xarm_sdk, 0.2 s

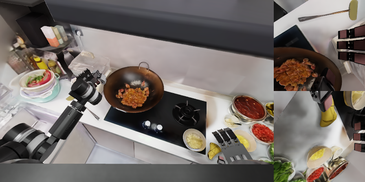R 316 -526 81, 49 59 -64, 82 -57 9, 100, tips -35 86 166, 25 194 214, 21 220 190, 22 239 159. L 733 261 233, 83 -50 -24, -22 -69 69, 62, tips -23 -98 158, -19 -162 173, -27 -182 148, -26 -201 120. Base. Camera 112 -1 937, 62 0 -79, 0 -100 0
right.set_servo_cartesian([316.3, -525.9, 81.4, 171.6, -49.7, 61.6])
right.set_gripper_position(729)
right.move_thumb(-34.5, 86.0, 166.4)
right.move_index(25.1, 193.8, 214.1)
right.move_middle(20.7, 219.6, 189.5)
right.move_ring(22.1, 238.9, 159.0)
left.set_servo_cartesian([733.4, 261.2, 233.4, 109.0, -43.2, 45.7])
left.set_gripper_position(430)
left.move_thumb(-22.9, -97.9, 158.2)
left.move_index(-19.3, -161.8, 173.3)
left.move_middle(-26.8, -182.4, 147.9)
left.move_ring(-26.0, -200.7, 119.7)
base.move(0.0, 0.0, 0.0)

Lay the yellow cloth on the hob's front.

right.set_servo_cartesian([317.1, -524.2, 70.4, 172.1, -49.5, 61.2])
right.set_gripper_position(623)
right.move_thumb(-32.2, 87.5, 165.2)
right.move_index(3.4, 179.8, 202.4)
right.move_middle(-1.4, 204.4, 178.1)
right.move_ring(0.6, 224.0, 148.9)
left.set_servo_cartesian([733.4, 261.2, 233.4, 109.1, -43.3, 45.6])
left.set_gripper_position(428)
left.move_thumb(-22.6, -98.0, 158.3)
left.move_index(-19.3, -161.7, 173.2)
left.move_middle(-26.9, -182.2, 147.7)
left.move_ring(-26.2, -200.5, 119.5)
